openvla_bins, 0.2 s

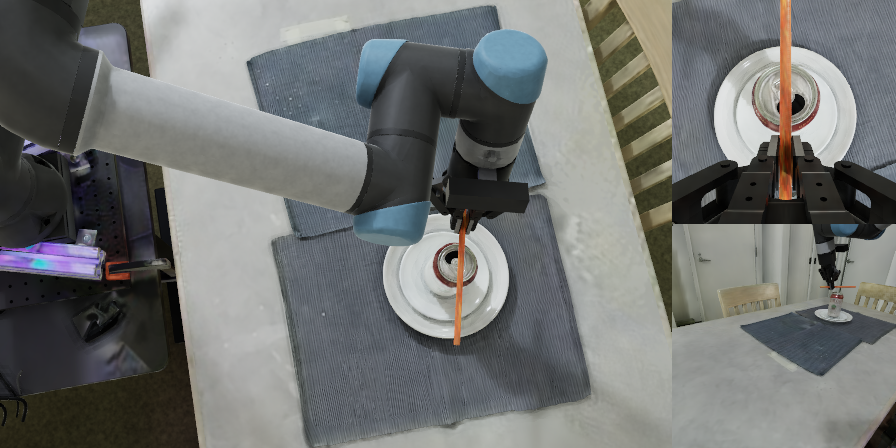R 174 -4 978, -3 57 82, -100 -8 2, 8. Camera 1132, 0 -22 -98

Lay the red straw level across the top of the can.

128 128 128 128 128 129 0
